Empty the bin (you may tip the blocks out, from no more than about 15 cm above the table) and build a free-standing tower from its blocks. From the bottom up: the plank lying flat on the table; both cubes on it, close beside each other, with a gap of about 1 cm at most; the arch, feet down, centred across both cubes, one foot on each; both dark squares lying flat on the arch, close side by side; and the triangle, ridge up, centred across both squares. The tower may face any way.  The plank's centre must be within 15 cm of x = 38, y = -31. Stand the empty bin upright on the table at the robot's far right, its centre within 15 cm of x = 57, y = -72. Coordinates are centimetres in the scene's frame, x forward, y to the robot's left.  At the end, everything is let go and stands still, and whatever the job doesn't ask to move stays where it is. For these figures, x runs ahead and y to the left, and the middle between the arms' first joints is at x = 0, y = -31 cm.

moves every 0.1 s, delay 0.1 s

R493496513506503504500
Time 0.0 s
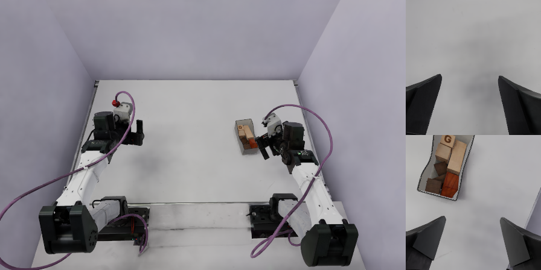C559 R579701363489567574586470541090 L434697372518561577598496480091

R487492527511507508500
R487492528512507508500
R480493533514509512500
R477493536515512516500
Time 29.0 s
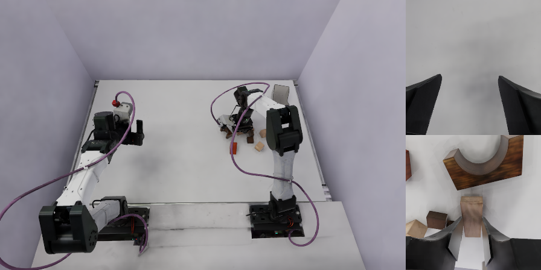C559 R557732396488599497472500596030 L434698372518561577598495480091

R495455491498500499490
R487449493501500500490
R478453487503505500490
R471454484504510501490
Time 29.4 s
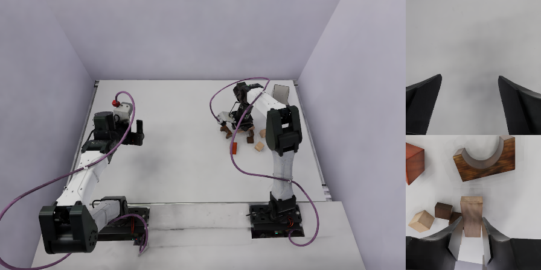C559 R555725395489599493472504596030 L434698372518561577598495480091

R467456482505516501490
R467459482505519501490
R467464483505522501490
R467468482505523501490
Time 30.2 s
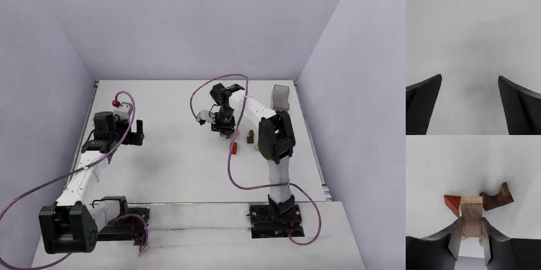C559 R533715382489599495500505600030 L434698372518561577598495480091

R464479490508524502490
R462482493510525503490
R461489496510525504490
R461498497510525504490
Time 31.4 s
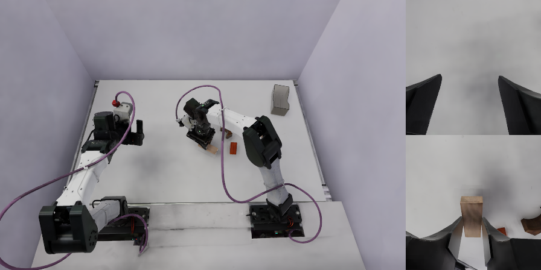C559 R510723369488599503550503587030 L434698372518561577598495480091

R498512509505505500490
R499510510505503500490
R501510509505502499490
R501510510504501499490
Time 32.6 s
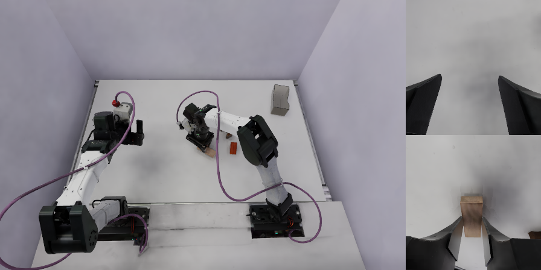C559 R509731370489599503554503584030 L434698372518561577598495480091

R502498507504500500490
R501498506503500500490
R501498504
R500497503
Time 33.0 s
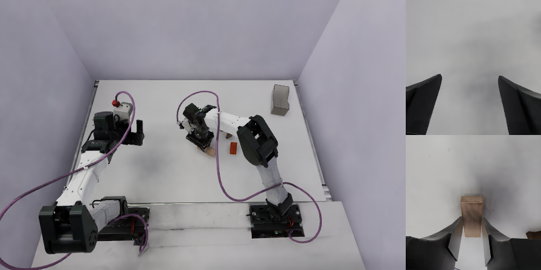C559 R509731371490599506554501584030 L434698372518561577598495480091

R500497502
R500497501
R500497501
R500497501
R500497501
R499497501
R499497500
R499497500
R499497500
R499498500
R499498500
R499498500
R499498500
R499498500
R499498500
R499498500501500501537
R499497500501500500537
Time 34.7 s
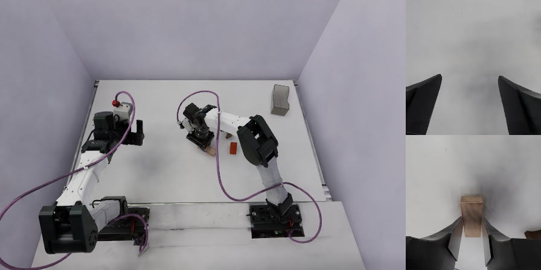C559 R510731372490599506554500584030 L434698372518561577598495480091

R499496500501500500534
R499497500
R501483499
R503468497499501500500
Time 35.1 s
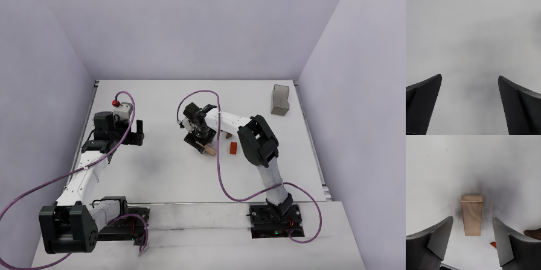C559 R509731372489599507554500584066 L434698372518561577598495480091

R510455500501502502500
R517449502504504505500
R530460501504505505500
R539473500502505504500
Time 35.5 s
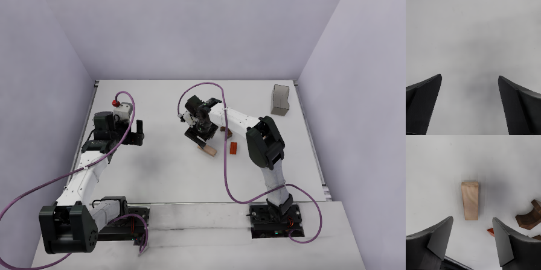C559 R511717373485598512556498583066 L434698372518561577598495480091

R545491497500504502500
R543502497499503501500
R542507497499502502500
R539506499501502503500
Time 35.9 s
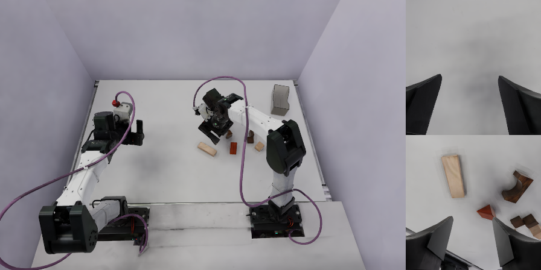C559 R526710373483597516561498579066 L434698372518561577598495480091

R538506501502501505500
R538506502503501505500
R537508502503501505500
R537511503503501505500
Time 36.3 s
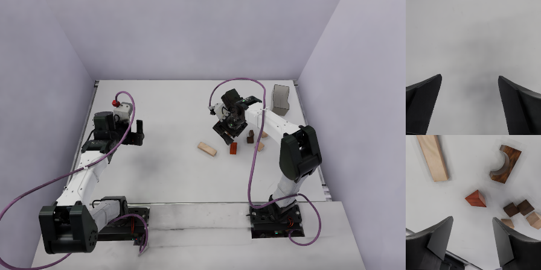C559 R540710373481596518565498576066 L434698372518561577598495480091

R537513503502501505500
R537514503502501505500
R536515503503500505500
R535516503503500505500
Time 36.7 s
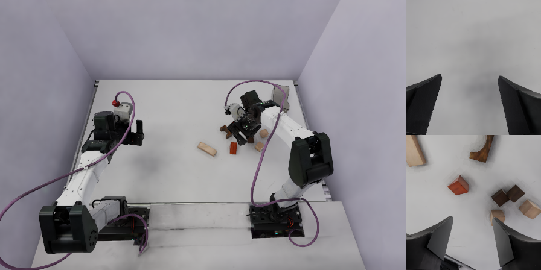C559 R554712373479595522568498573066 L434698372518561577598495480091

R535518504504500505500
R535519506504500505500
R533524504503500504500
R528525502502499503500
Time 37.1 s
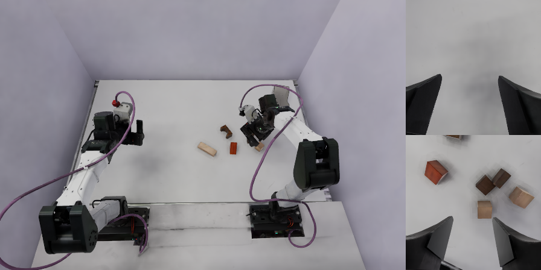C559 R567715374477594526572498570066 L434698372518561577598495480091

R520524501501499502500
R508524501501498502500
R499524502500497502500
R494526501499497503500
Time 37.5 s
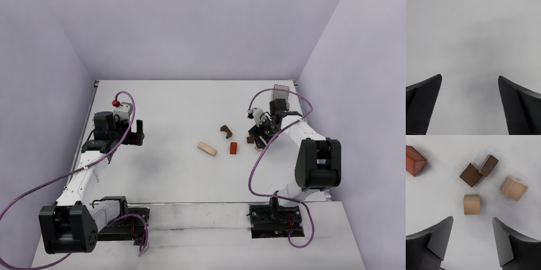C559 R575719374477593529573497568066 L434698372518561577598495480091

R494526500498498503500
R494527499497499502500
R494527498496499502500
R494526498495499502500
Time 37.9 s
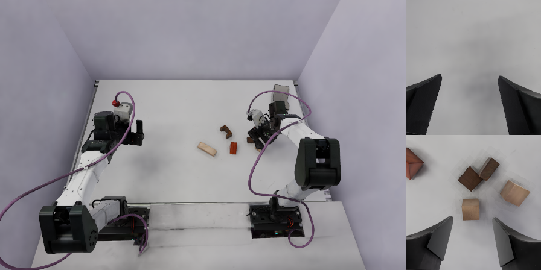C559 R574723375476592530572496569066 L434698372518561577598495480091

R494525497495500502500
R494525496495500502500
R494522495495500502500
R494519495496499502500
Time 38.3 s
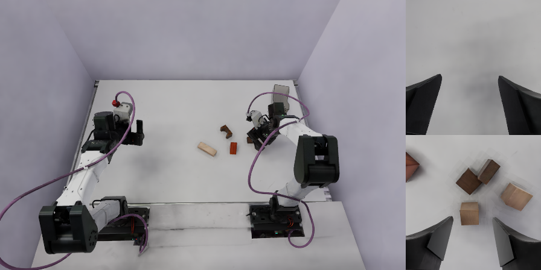C559 R574726375476592530572496569066 L434698372518561577598495480091

R494517495496499502500
R494517494495499502500
R494516494495500502500
R494516494495500502500
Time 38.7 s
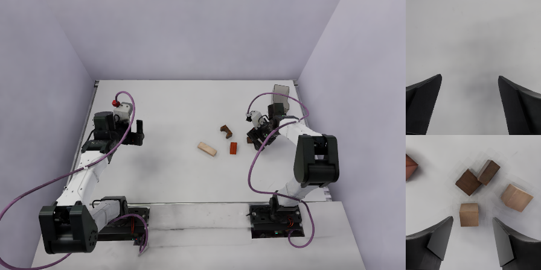C559 R574726376476592530572496569066 L434698372518561577598495480091

R495515494495500502500
R496510495497500502500
R498503499
hold
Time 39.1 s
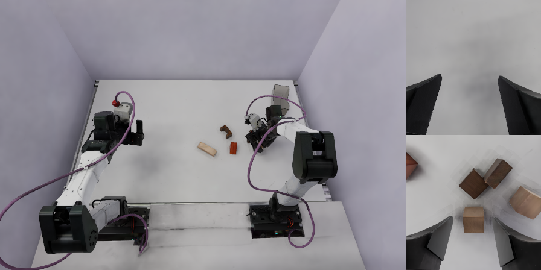C559 R573730374475593526571500570066 L434698372518561577598495480091

R500498501
R500499501
hold
hold
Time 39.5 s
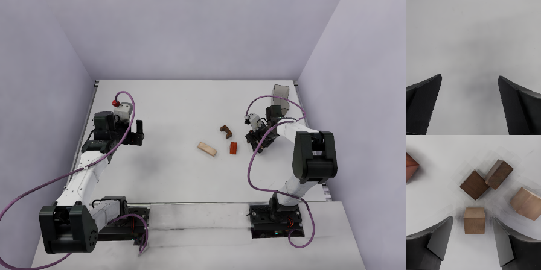C559 R573730374474593526572500570066 L434698372518561577598495480091

R501499500500500499460
R501499500500500499460
R501499500500500499460
R501499500500500499470
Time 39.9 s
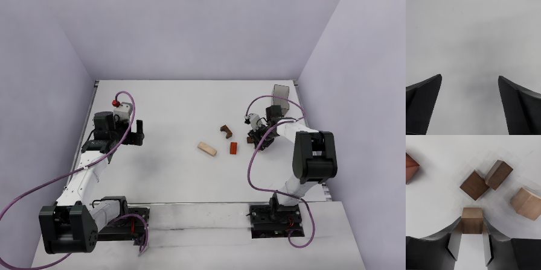C559 R573730374474593526572500570030 L434698372518561577598495480091

R501499500500500499470
R501499500500500499470
R501483491496500499490
R502468482492500499490
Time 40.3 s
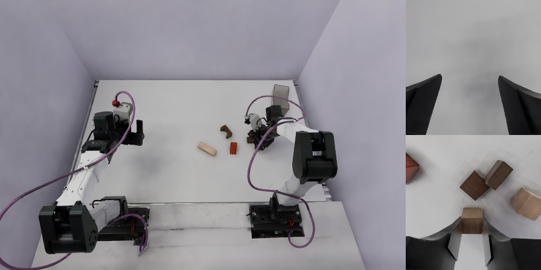C559 R573730374474593526572500570030 L434698372518561577598495480091

R495451490496498499490
R487439503502497499490
R474447505504496499490
R466461502503497499490
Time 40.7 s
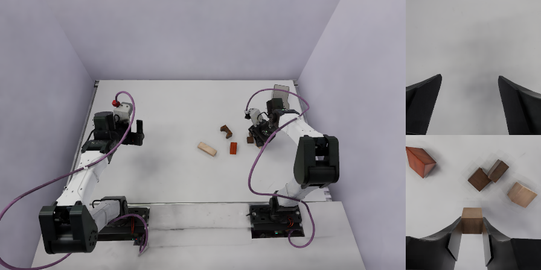C559 R570718374474593525570500571030 L434698372518561577598495480091

R462478495500498499490
R461486494499499499490
R461488498500500499490
R460489502501500500490
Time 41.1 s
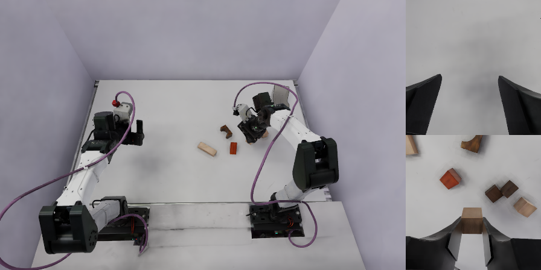C559 R557711373473593524565499576030 L434698372518561577598495480091

R459494503501500500490
R459500502500500500490
R458504503
R457504505501500500490
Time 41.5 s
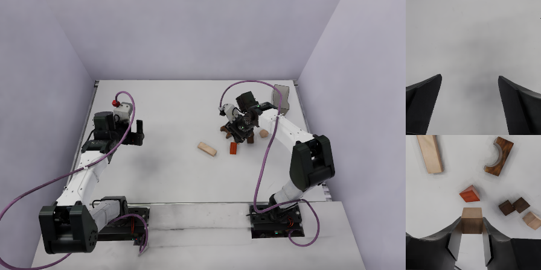C559 R543710372471593523562500579030 L434698372518561577598495480091

R456503509
R455504510503500501490
R455506510503500501490
R455507510503500502490
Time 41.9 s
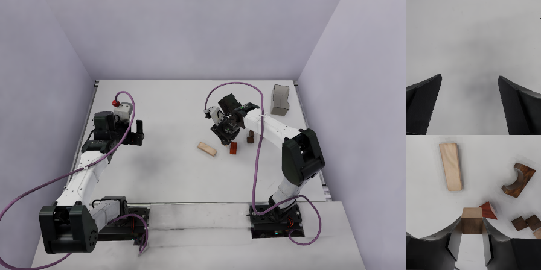C559 R529712370471593520558501581030 L434698372518561577598495480091

R455509509503500502490
R456510509503500502490
R468506510503500502490
R473508510503500502490
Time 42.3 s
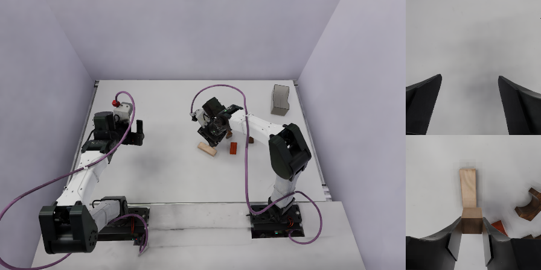C559 R516716370470593518556502583030 L434698372518561577598495480091

R478509511503501502490
R478510511503500501490
R479509510503500501490
R486509510503500501490
